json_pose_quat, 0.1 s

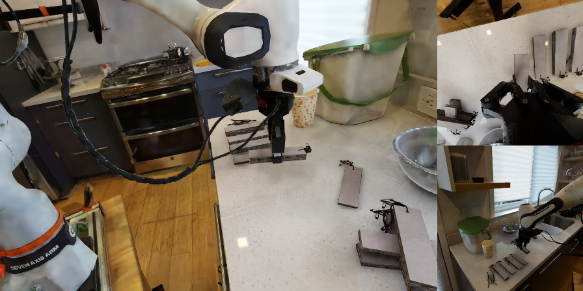R 542 -133 50, -1 2 -100, 57 82 1, 35. Camera 241 -516 369, 33 80 -49, 87 -46 -17
{"arm": {"position": [0.542, -0.133, 0.050], "rotation": [0.010, -0.301, -0.954, -0.009], "gripper": 0.035}}

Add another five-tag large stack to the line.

{"arm": {"position": [0.517, -0.110, 0.052], "rotation": [0.000, -0.239, -0.971, 0.002], "gripper": 0.000}}
